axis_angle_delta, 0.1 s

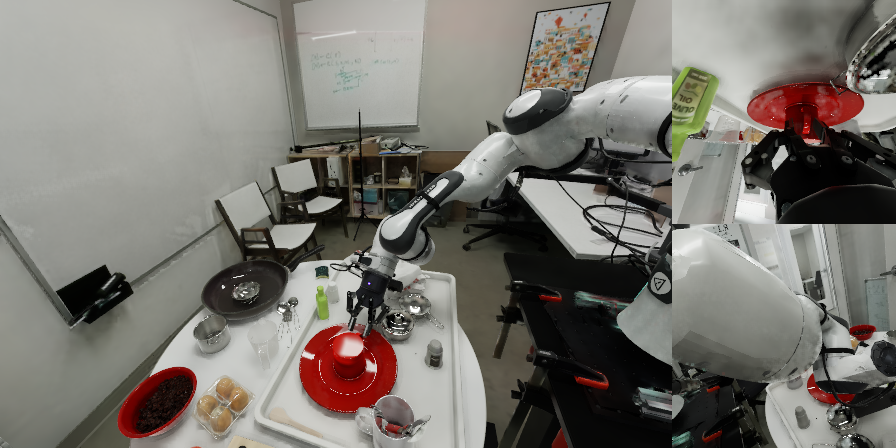R 567 -62 69, 22 68 -69, -96 29 -2, 41. Camera 424 463 669, 29 -85 -44, -95 -29 -8

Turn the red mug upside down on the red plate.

position: -1.4 -2.1 5.4; rotation: -0.29 0.75 0.60 1.7; gripper: 6.0
